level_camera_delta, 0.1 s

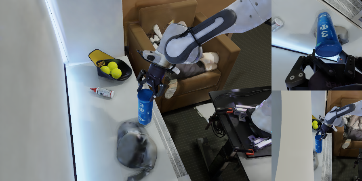R 41 753 628, -39 84 -37, 69 0 -73, 77. Camera 973, 0 75 66, 100 0 0

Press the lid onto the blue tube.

R500505500500500500460
